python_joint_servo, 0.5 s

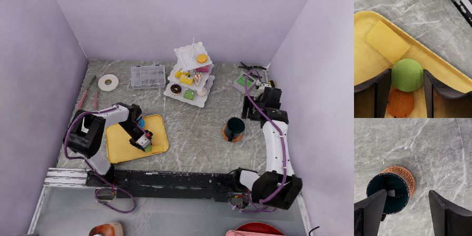R joints -10 67 59 -42 -5 -6, 292 -344 173, 64 -2 -77, -4 -100 -1, 63. L joints -21 97 49 -60 45 115, 162 138 26, -45 -59 -67, -78 62 -2, 44. Camera -161 -13 972, 46 1 -89, 4 -100 1
right.servo_j([-0.169, 1.166, 1.021, -0.738, -0.082, -0.097])
right.gripper.move(0.063)
left.servo_j([-0.361, 1.694, 0.863, -1.053, 0.790, 2.016])
left.gripper.move(0.044)

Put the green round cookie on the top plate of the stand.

right.gripper.move(0.062)
left.servo_j([-0.363, 1.653, 0.902, -1.148, 0.796, 2.007])
left.gripper.move(0.033)
